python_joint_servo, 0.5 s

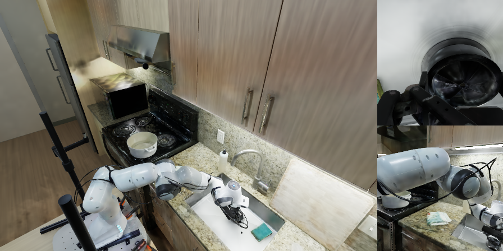R joints -36 70 8 -68 -7 149 -13, 674 -385 -117, 17 -5 -98, 26 97 -1, 84. Camera -61 -755 1108, 54 64 -54, 77 -64 0
arm.servo_j([-0.623, 1.230, 0.139, -1.182, -0.116, 2.602, -0.227])
arm.gripper.move(0.084)

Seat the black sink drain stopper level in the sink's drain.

arm.servo_j([-0.648, 1.302, 0.190, -1.052, -0.126, 2.554, -0.370])
arm.gripper.move(0.044)
